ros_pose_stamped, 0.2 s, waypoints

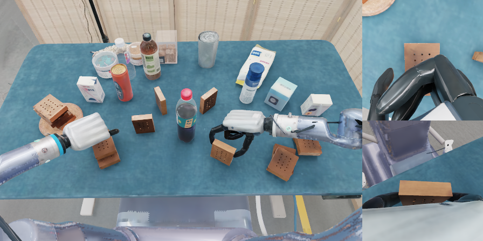R 298 -114 98, -57 41 -71, 49 87 11, 65, tips -13 88 125, -24 142 140, -27 79 86, -39 82 70, -56 79 65. L 333 273 83, 24 11 -96, 44 -90 1, 89, tips 13 78 132, 27 155 139, 30 80 88, 41 82 68, 57 79 64. Camera -3 -5 712, 54 3 -84, 3 -100 -2
right_pose: {position: {x: 0.2980, y: -0.1145, z: 0.0978}, orientation: {x: -0.213, y: -0.900, z: -0.147, w: 0.350}}
right_gripper: {position: 0.0650}
right_thumb: {thumb_x: -0.0134, thumb_y: 0.0877, thumb_z: 0.1248}
right_index: {index_x: -0.0237, index_y: 0.1416, index_z: 0.1402}
right_middle: {middle_x: -0.0268, middle_y: 0.0787, middle_z: 0.0864}
right_ring: {ring_x: -0.0392, ring_y: 0.0820, ring_z: 0.0704}
right_little: {little_x: -0.0558, little_y: 0.0788, little_z: 0.0646}
left_pose: {position: {x: 0.3333, y: 0.2729, z: 0.0825}, orientation: {x: -0.965, y: -0.224, z: -0.132, w: 0.028}}
left_gripper: {position: 0.0893}
left_thumb: {thumb_x: 0.0131, thumb_y: 0.0783, thumb_z: 0.1316}
left_index: {index_x: 0.0266, index_y: 0.1553, index_z: 0.1385}
left_middle: {middle_x: 0.0303, middle_y: 0.0797, middle_z: 0.0878}
left_ring: {ring_x: 0.0407, ring_y: 0.0824, ring_z: 0.0681}
left_little: {little_x: 0.0575, little_y: 0.0787, little_z: 0.0642}

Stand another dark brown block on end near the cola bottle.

right_pose: {position: {x: 0.2950, y: -0.1119, z: 0.0875}, orientation: {x: -0.209, y: -0.900, z: -0.150, w: 0.352}}
right_gripper: {position: 0.0203}
right_thumb: {thumb_x: -0.0134, thumb_y: 0.0876, thumb_z: 0.1249}
right_index: {index_x: -0.0238, index_y: 0.1415, index_z: 0.1402}
left_pose: {position: {x: 0.3315, y: 0.2729, z: 0.0733}, orientation: {x: -0.965, y: -0.224, z: -0.131, w: 0.026}}
left_gripper: {position: 0.0871}
left_thumb: {thumb_x: 0.0131, thumb_y: 0.0785, thumb_z: 0.1315}
left_index: {index_x: 0.0265, index_y: 0.1557, index_z: 0.1384}
